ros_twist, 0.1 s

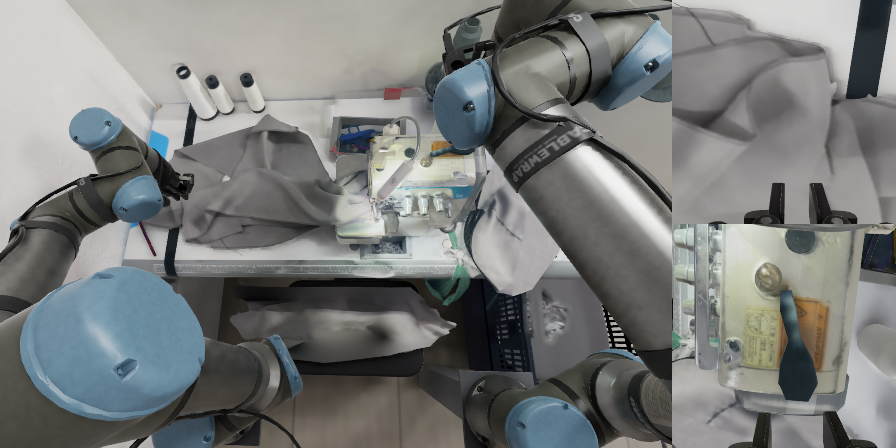R 520 -224 482, 1 -6 -100, 100 9 0, 34. L 484 449 271, 2 4 -100, -12 99 4, 17. Camera 146 7 1041, 32 6 -95, 1 -100 -6

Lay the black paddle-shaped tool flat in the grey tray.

right_twist: {linear: {x: -0.005, y: 0.087, z: -0.091}, angular: {x: -0.66, y: -0.06, z: 0.00}}
right_gripper: {position: 0.034}
left_twist: {linear: {x: -0.067, y: 0.225, z: -0.014}, angular: {x: 0.00, y: -0.11, z: 0.88}}
left_gripper: {position: 0.017}
